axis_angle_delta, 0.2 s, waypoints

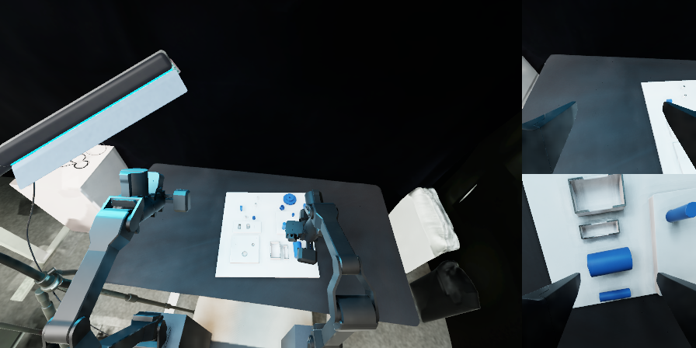R 315 -202 85, 7 13 -99, 99 -8 6, 75. L 352 253 287, 78 1 -63, 2 -100 0, 86. Camera -44 -67 861, 66 4 -75, 7 -100 1

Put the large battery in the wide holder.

right position: -0.1 0.1 -0.4; rotation: -0.01 0.43 0.90 2.2; gripper: 7.6
left rotation: 0.06 -0.92 0.39 0.1
